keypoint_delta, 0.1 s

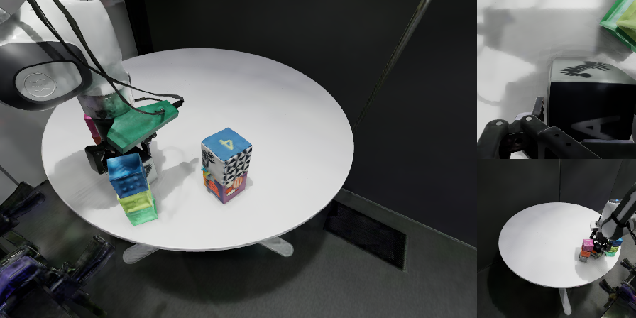R -219 436 361, 0 100 -1, -56 -1 -83, 84. Camera 493, 5 74 67, 100 -7 0

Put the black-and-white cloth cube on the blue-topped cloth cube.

R506509505500498501499500502
